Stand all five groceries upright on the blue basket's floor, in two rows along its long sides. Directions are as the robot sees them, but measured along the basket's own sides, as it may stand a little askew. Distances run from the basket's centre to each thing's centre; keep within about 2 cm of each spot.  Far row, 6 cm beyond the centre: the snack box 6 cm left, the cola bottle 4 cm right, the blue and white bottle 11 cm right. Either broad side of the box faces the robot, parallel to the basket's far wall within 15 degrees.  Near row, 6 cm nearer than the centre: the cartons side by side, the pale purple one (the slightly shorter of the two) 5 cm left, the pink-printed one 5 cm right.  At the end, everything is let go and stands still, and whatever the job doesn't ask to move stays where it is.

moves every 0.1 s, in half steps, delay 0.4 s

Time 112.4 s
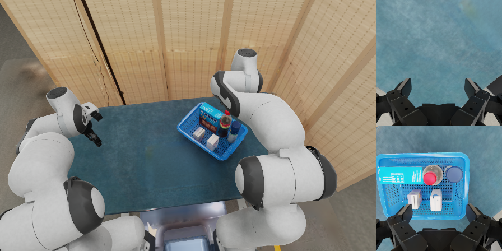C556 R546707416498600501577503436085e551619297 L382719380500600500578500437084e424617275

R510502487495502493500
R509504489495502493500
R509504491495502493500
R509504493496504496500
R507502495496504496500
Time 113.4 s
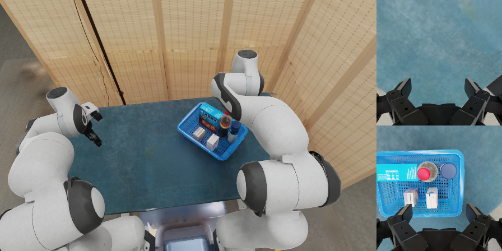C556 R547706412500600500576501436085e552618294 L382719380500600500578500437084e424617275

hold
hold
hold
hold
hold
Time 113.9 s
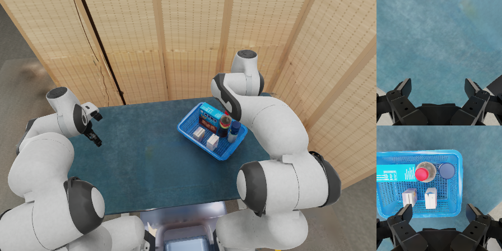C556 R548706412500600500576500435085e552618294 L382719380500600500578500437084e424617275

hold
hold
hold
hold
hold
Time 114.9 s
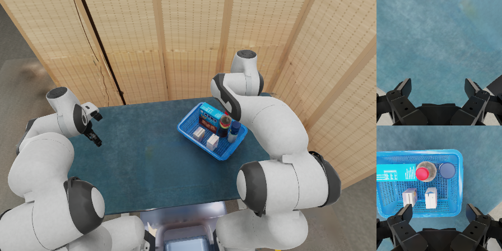C556 R547706412500600500576500435085e552618294 L382719380500600500578500437084e424617275

done
